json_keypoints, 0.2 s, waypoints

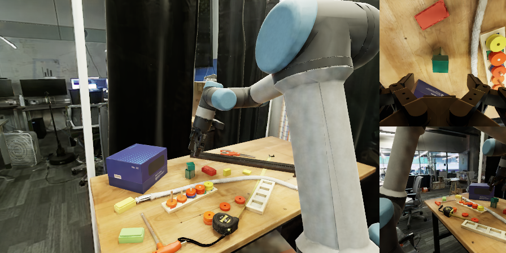R 642 -34 119, 11 29 -95, -92 39 1, 85. Camera 6 459 441, 78 -58 -25, -60 -80 -1
{"arm": {"points": [628.7, -68.7, 233.3, 690.4, -54.4, 118.7, 594.0, -13.6, 119.7]}}

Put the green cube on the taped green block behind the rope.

{"arm": {"points": [627.6, -70.7, 251.9, 690.4, -57.0, 137.8, 594.0, -16.2, 137.7]}}
